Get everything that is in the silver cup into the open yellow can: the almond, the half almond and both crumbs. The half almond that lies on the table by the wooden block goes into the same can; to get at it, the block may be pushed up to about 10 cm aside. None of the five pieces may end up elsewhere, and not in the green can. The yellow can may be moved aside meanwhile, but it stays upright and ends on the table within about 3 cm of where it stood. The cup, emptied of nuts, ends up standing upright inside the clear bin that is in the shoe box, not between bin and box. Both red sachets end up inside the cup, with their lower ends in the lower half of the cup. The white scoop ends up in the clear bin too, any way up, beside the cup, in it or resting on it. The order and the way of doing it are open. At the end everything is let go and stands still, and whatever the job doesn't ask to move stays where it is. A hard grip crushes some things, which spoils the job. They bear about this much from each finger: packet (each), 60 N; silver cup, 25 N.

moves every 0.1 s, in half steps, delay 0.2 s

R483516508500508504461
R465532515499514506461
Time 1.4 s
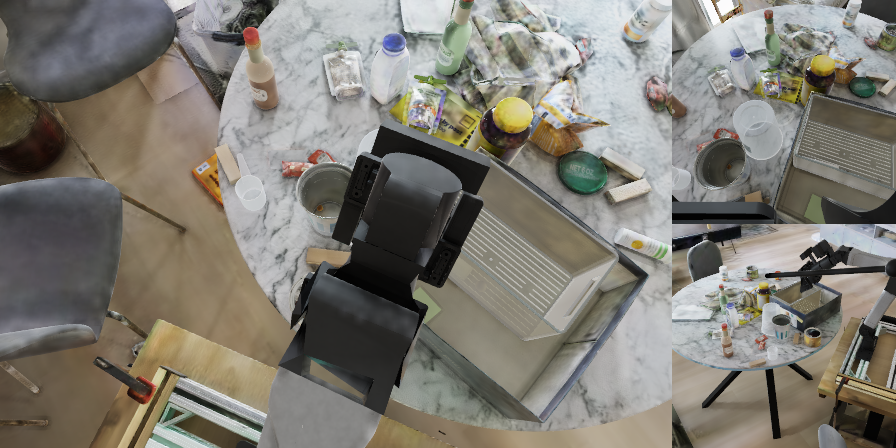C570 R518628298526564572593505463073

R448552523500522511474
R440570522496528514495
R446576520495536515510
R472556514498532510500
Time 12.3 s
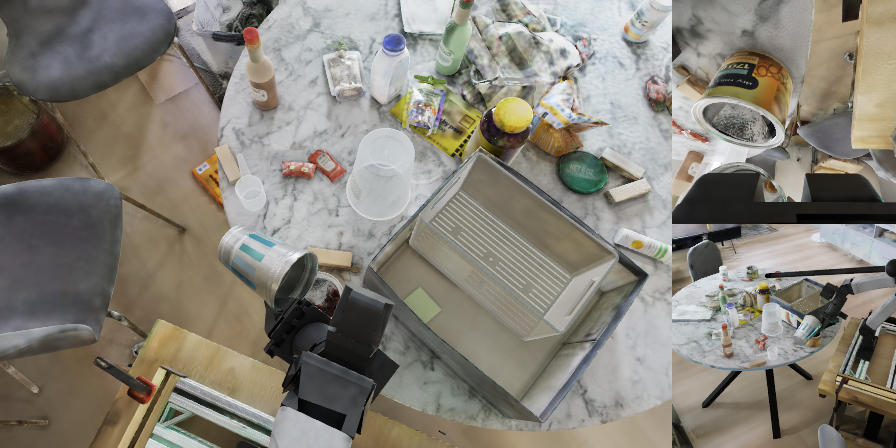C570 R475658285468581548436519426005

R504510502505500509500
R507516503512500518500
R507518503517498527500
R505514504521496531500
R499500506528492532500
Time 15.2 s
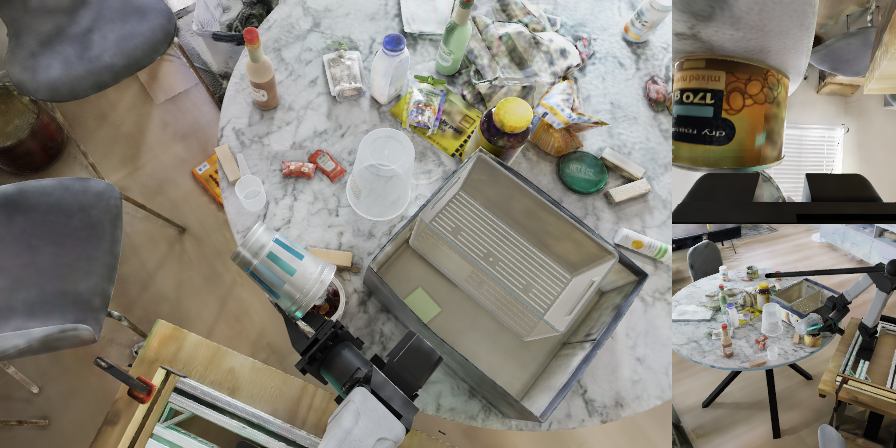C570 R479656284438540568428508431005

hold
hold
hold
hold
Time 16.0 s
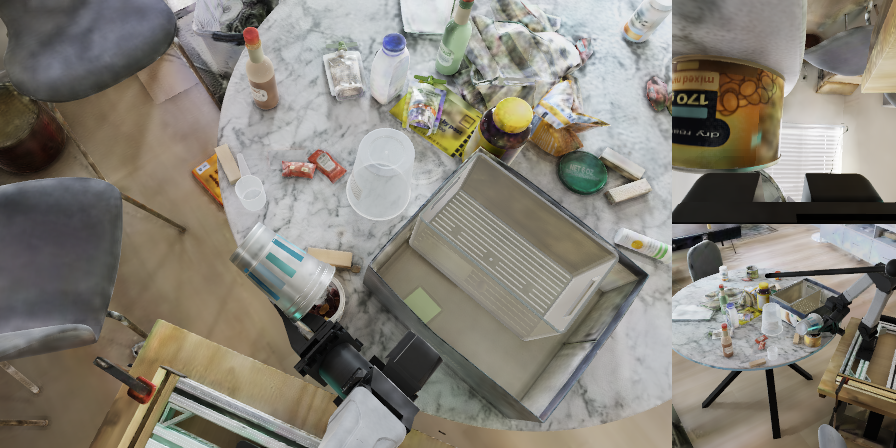C570 R478655284438541567429507430005

R513466501477508448500
R521470492477512448500
R534470491482510446500
R542466494485508443500
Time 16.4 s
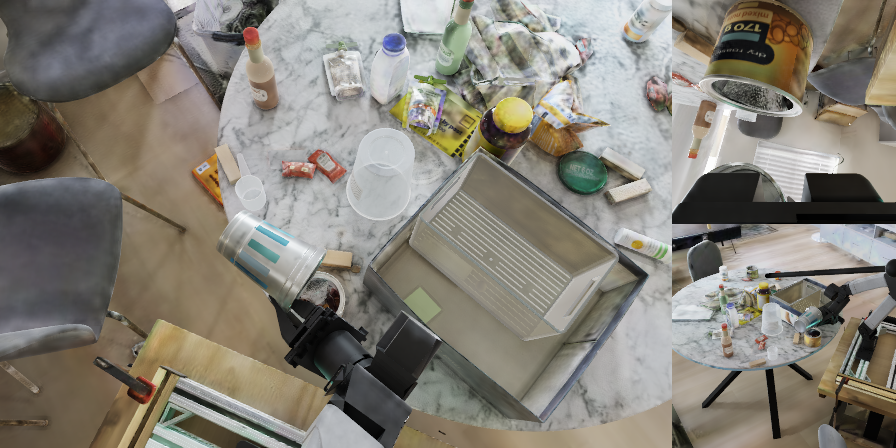C570 R478647286449556565433522429005

R550466500488500442500
R554464502491496440500
R559466504493492440500
R565468506493490440500
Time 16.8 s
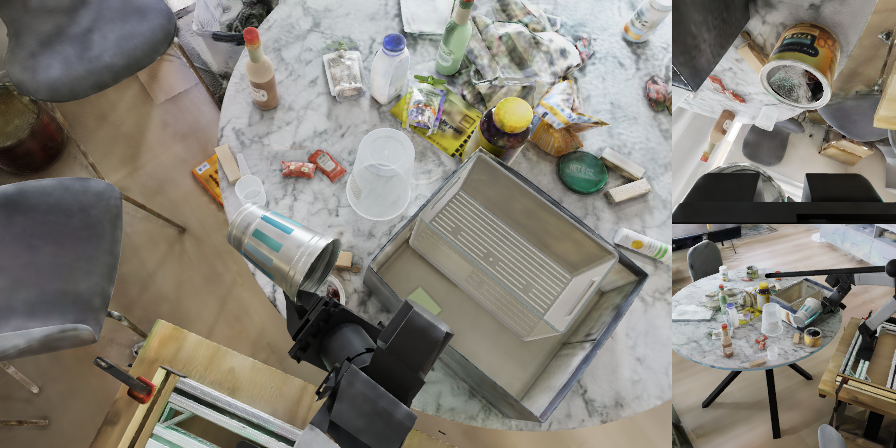C570 R484640287467569565439537430005

R574470510493488440500
R579468513494486439500
R585466515496484439500
R587466516495484441500
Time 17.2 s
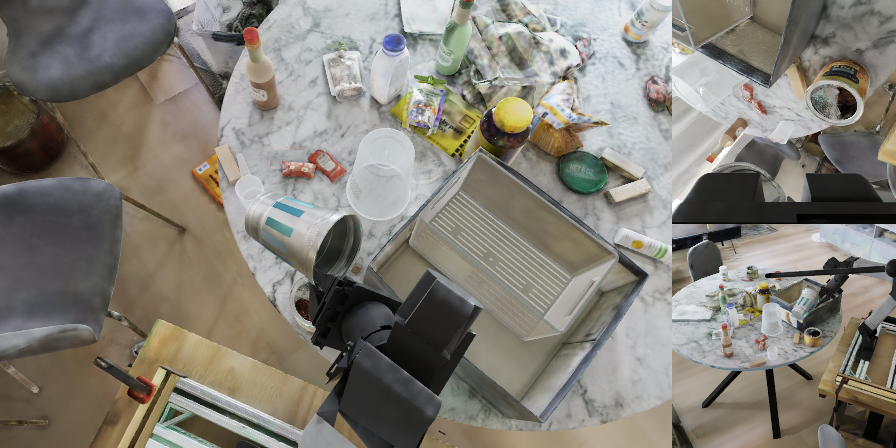C570 R493633289483576563456551427005

R566478509493488456500
R566480509493488456500
R570478511491488455500
R563478510493490460500
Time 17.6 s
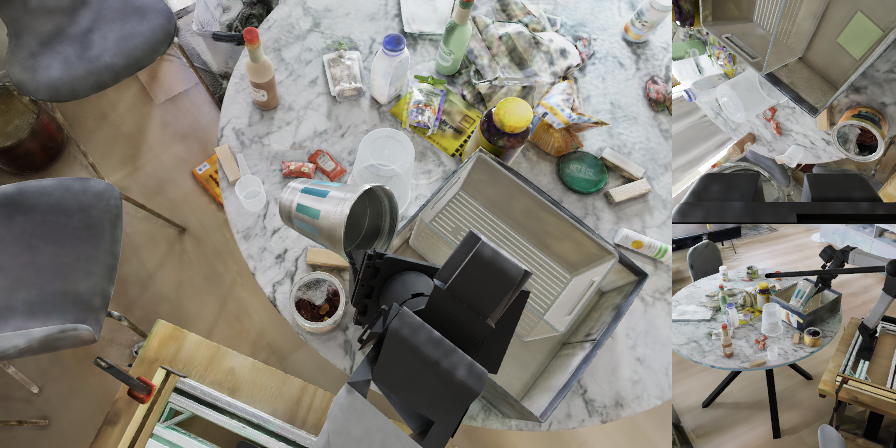C570 R504628293497578563475560424005

R572474514495490456500
R577474514493488456500
R568476514493490460500
R575478518492488457500
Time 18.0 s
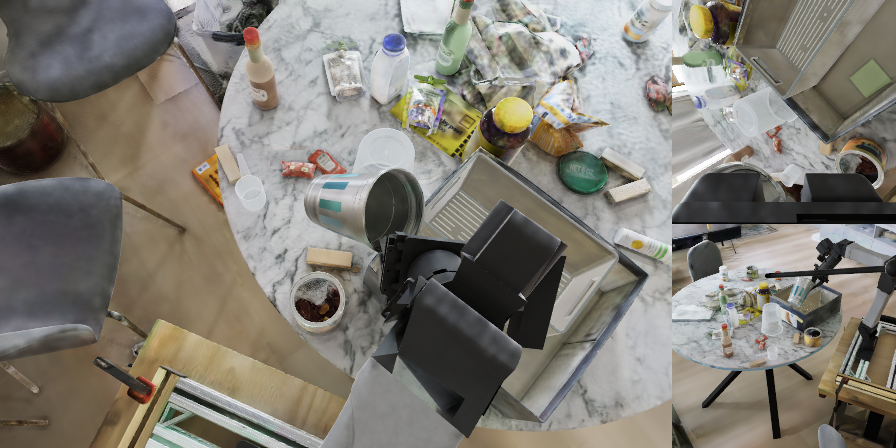C570 R513625296507579561492562422005

R578480516491486455500
R570482515493490462500
R576482516492488459500
R582484518490486454500
